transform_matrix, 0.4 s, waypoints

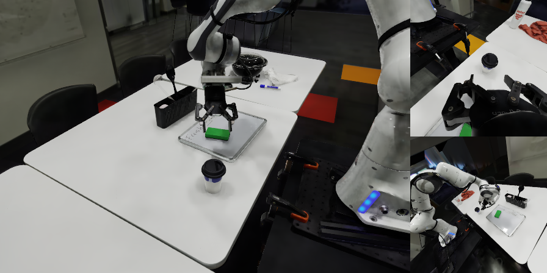R 462 -88 161, -37 63 -68, 83 55 6, 87. Camera 182 573 663, 36 -73 -59, -90 -44 -1
matrix: -0.413 0.833 -0.368 0.462 0.547 0.550 0.631 -0.088 0.728 0.059 -0.683 0.161; gripper: 0.087

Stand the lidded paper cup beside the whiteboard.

matrix: -0.227 0.923 -0.311 0.450 0.533 0.385 0.754 -0.043 0.815 0.005 -0.579 0.135
